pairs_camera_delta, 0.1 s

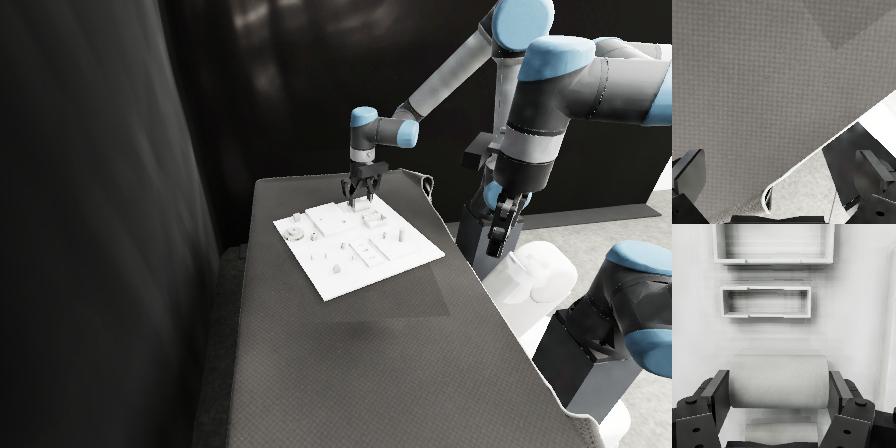R 82 -77 1244, 1 82 57, -89 26 -36, 54. L 277 24 631, 1 82 57, 54 -49 69, 85. Camera 696, -1 -82 -57

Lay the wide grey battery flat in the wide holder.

R: position x=+0 y=-4 z=-2 grip=-40
